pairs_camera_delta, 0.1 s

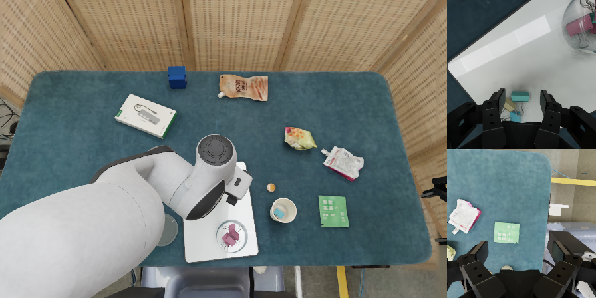R 449 146 563, -3 36 93, 5 93 -36, 85. L -19 121 815, -1 37 93, -48 81 -33, 48. Camera 869, 2 -36 -93

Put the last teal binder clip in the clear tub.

R: position x=+0 y=+0 z=+0 | L: position x=+6 y=+4 z=+24 rotation rx=+0.2 ry=-1.6 rz=-2.7 grip=+1
